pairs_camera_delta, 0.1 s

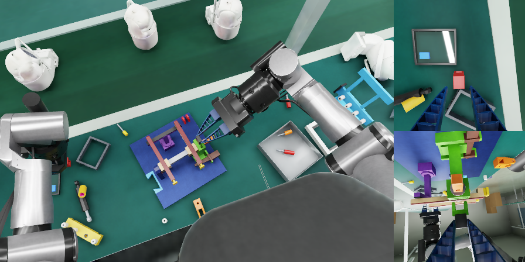R 16 16 739, -74 60 31, 52 80 -31, 19. L -412 88 833, -25 36 90, -15 -93 33, 38. Camera 878, 0 -33 -94

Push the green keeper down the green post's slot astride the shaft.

R: position x=+1 y=+1 z=+4 rotation rx=+0.6 ry=+0.8 rz=-0.3 grip=-19 | L: position x=+0 y=+0 z=+0 rotation rx=-0.1 ry=+0.0 rz=+0.0 grip=-1
